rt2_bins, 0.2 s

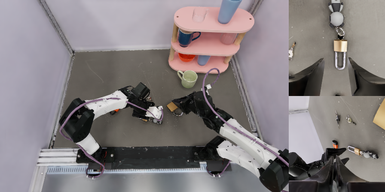R 232 -118 182, 74 42 -52, -37 -38 -85, 5. L 212 44 70, -8 -46 -88, -92 38 -12, 43. Camera -171 15 975, 48 3 -88, -1 -100 -4

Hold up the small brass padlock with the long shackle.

0 128 128 129 129 127 128 239 128 128 128 128 128 128 134
